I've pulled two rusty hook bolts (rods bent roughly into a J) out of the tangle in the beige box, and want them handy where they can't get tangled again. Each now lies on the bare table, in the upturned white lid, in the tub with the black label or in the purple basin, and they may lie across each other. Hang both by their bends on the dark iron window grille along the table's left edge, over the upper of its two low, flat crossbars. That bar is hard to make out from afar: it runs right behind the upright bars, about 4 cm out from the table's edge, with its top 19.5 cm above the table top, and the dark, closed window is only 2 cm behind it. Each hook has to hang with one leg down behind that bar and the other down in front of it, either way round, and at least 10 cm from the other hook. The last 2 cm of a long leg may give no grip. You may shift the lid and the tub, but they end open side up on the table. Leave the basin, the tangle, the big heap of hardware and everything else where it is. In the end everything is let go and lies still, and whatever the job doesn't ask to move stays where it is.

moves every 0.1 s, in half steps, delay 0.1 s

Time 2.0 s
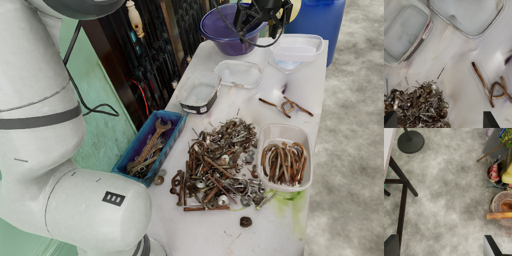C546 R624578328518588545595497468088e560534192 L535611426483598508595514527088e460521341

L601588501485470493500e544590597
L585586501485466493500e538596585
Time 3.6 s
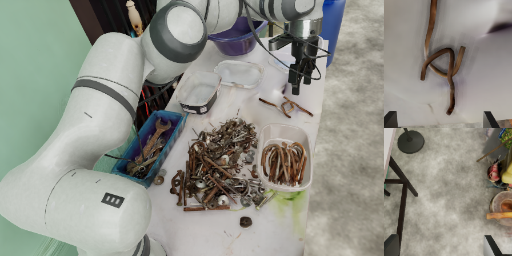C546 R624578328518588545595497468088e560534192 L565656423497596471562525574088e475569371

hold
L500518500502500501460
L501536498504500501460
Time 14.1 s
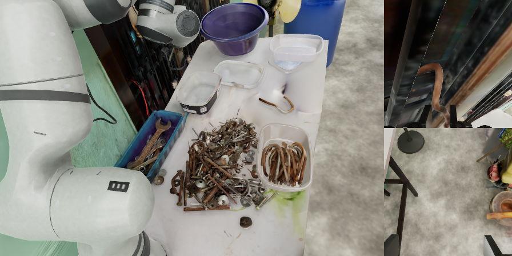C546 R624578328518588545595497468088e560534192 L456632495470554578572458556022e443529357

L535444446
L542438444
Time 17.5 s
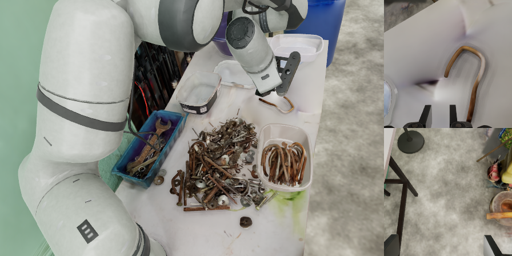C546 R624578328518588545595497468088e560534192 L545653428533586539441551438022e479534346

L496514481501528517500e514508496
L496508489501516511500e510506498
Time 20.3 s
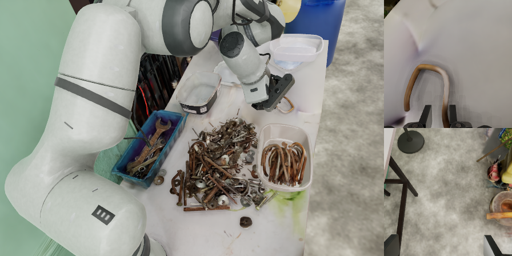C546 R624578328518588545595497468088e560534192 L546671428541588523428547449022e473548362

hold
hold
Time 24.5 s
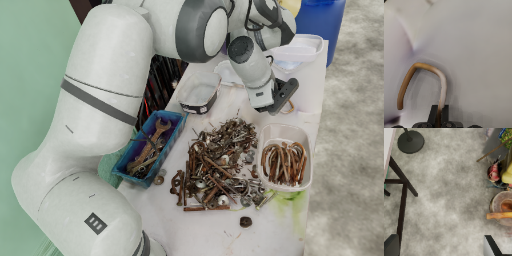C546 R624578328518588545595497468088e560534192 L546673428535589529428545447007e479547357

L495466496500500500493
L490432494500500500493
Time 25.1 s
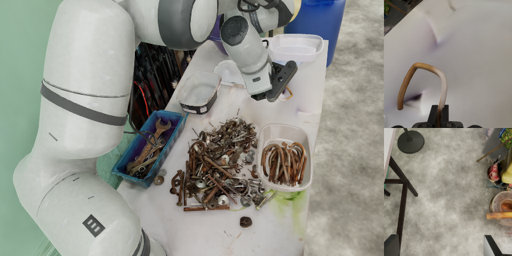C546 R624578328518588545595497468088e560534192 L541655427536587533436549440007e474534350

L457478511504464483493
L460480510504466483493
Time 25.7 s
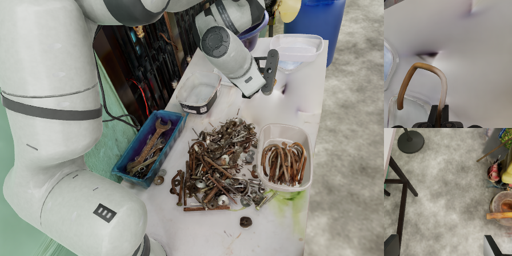C546 R624578328518588545595497468088e560534192 L529649431535579550474560424007e460524345

L460480510505466481493e452476486
L463482510505466481493e459478484
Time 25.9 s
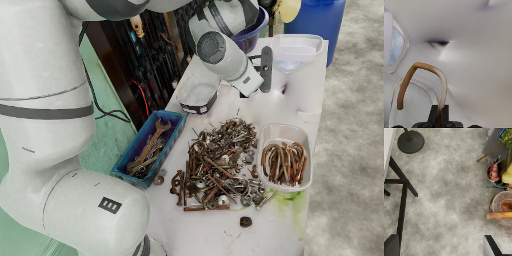C546 R624578328518588545595497468088e560534192 L525647433534576556488562423007e455521344

L458482512505466481493
L460480510507466482493
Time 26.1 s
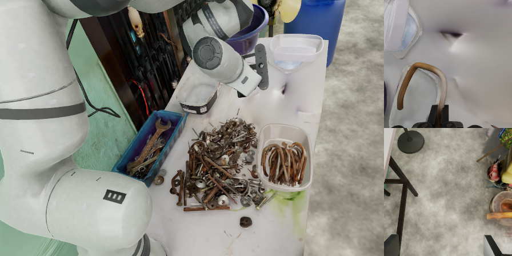C546 R624578328518588545595497468088e560534192 L521646435531573561503563423007e452520343

L464478509508468481493
L461480509508466481493
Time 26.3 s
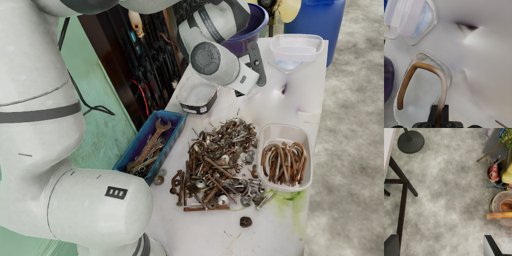C546 R624578328518588545595497468088e560534192 L517643436528569566517565426007e450518340

L458482512508468481493
L458480512508468481493
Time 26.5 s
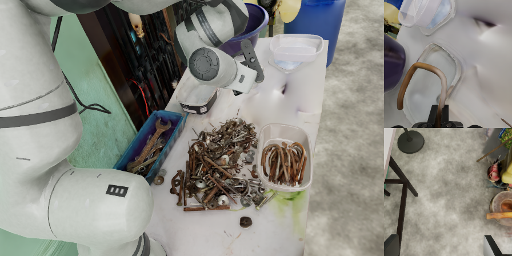C546 R624578328518588545595497468088e560534192 L513642437525565571530565430007e449516338

L460478510510468479493
L460478510510466479493
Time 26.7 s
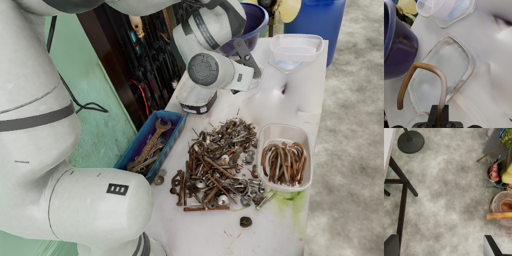C546 R624578328518588545595497468088e560534192 L509639439521562576544564436007e449515336

L460482510510468479493
L458480512511468481493
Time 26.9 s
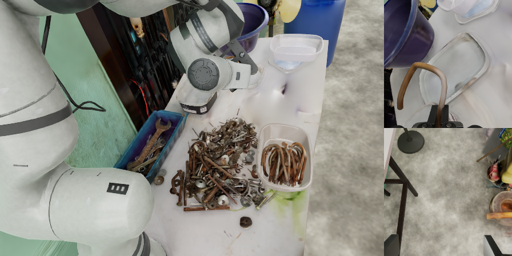C546 R624578328518588545595497468088e560534192 L505638440516558580556561444007e448514334

L456480512511468481493
L455480509511468481493
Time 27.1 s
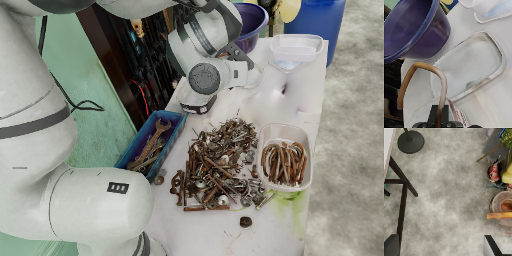C546 R624578328518588545595497468088e560534192 L501636442511553584567559454007e448513332

L458478509512470479493
L454478511514470480493
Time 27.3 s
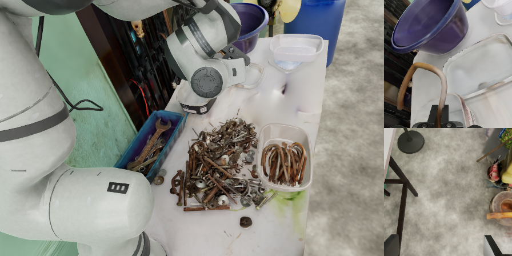C546 R624578328518588545595497468088e560534192 L496634443505549587576555464007e448513330

L457480511515470479493
L457480511515468479493
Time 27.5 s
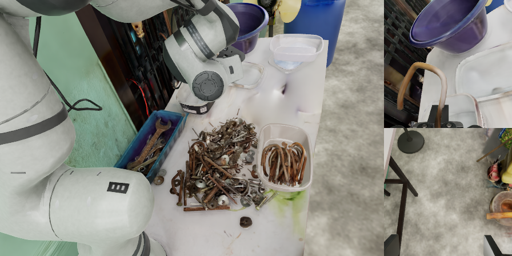C546 R624578328518588545595497468088e560534192 L492632445500545589583550476007e448512330

L457480511517470480493
L455478509518470481493
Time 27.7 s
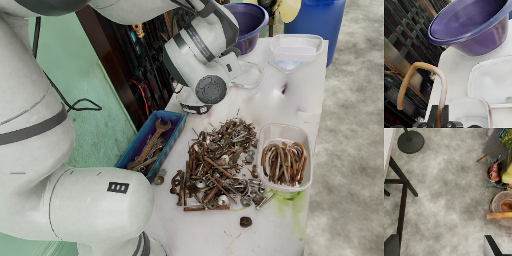C546 R624578328518588545595497468088e560534192 L487630446493540591589544488007e448512329

L455478509518472481493
L455478509518472481493
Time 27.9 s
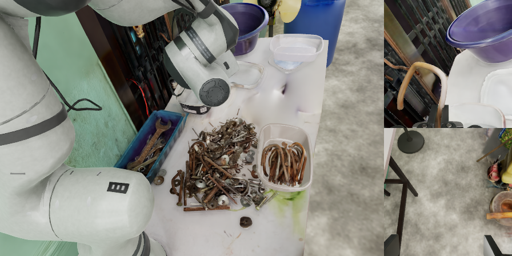C546 R624578328518588545595497468088e560534192 L483628447486535593593537500007e448512329

L456478512520472480493
L454480511521472481493
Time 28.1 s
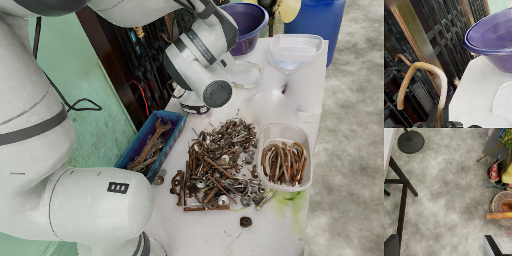C546 R624578328518588545595497468088e560534192 L478625449479530593595529512007e448512330

L454482511523474482493
L453480513523474482493
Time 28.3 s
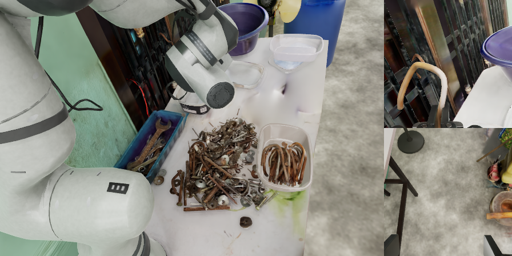C546 R624578328518588545595497468088e560534192 L473623450472524593595521523007e448513331

L445484516520478486493
L443488518515482489493
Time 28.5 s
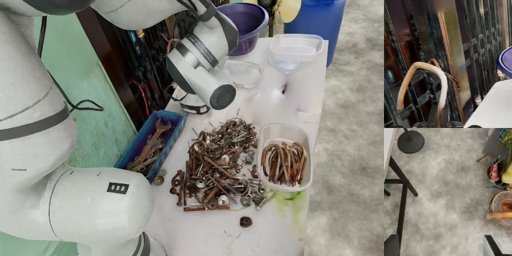C546 R624578328518588545595497468088e560534192 L468621452465519592594513533007e448513332

L447492516509488492493
L470494511507494495493
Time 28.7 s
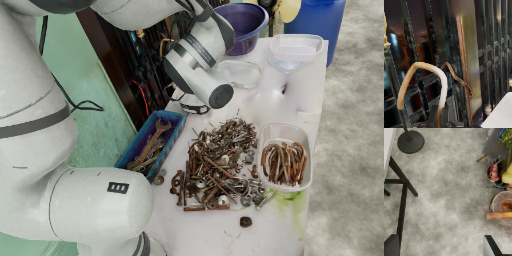C546 R624578328518588545595497468088e560534192 L462621454461517591592509538007e448514333

L478496508
L476500506
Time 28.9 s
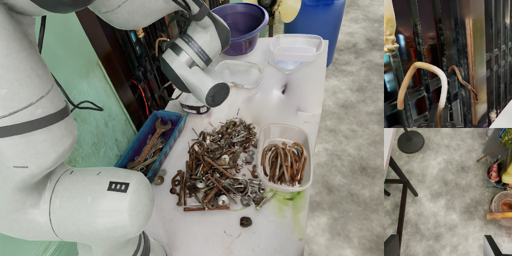C546 R624578328518588545595497468088e560534192 L461620454461516591592507539007e447514334

L471500510
L478500508
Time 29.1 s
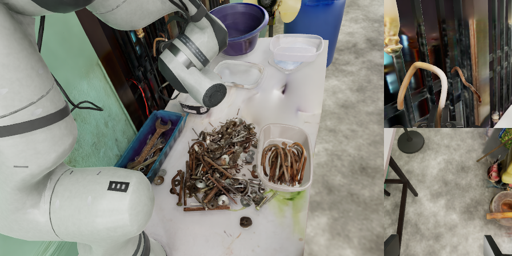C546 R624578328518588545595497468088e560534192 L458620455460516590592507539007e447514334

L485498506
L486498504
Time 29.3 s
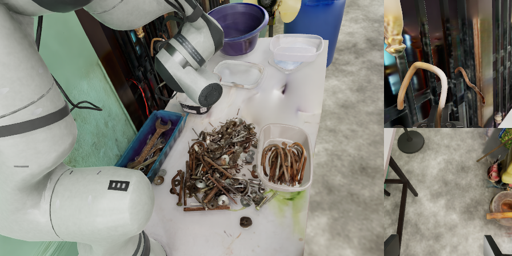C546 R624578328518588545595497468088e560534192 L456620456461516591592507539007e446514334

L483498504
L483498504
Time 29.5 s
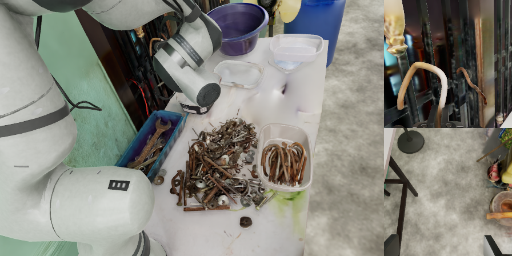C546 R624578328518588545595497468088e560534192 L455620456460516591592507539007e446514334

L487498502
L493498502
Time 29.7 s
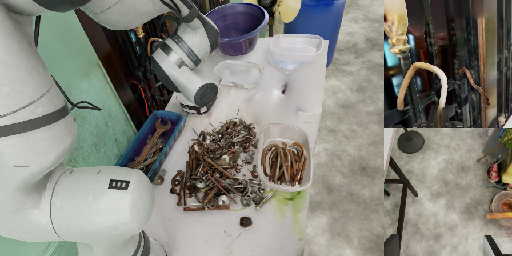C546 R624578328518588545595497468088e560534192 L454621457460516591592507539007e446514334

hold
hold
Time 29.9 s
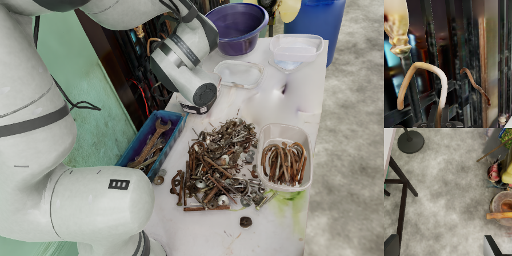C546 R624578328518588545595497468088e560534192 L454620457461516591592507539007e445514334

hold
L477500499498498496493
L457502501498496490493
L445504500499496486493
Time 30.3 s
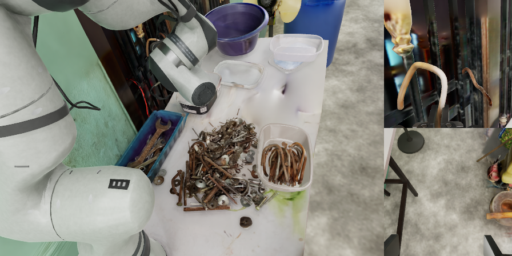C546 R624578328518588545595497468088e560534192 L449621457460518590591504540007e444514333

L450504500500496487493
L469518497496496486493
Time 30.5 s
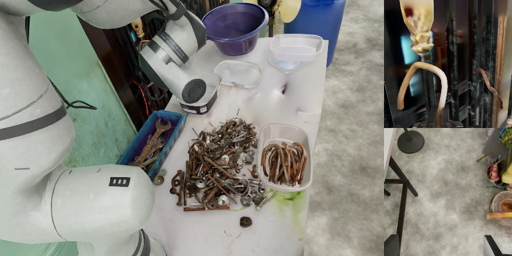C546 R624578328518588545595497468088e560534192 L444621457459520589591500542007e443513333

L481530497492496485493
L493534499490496487493
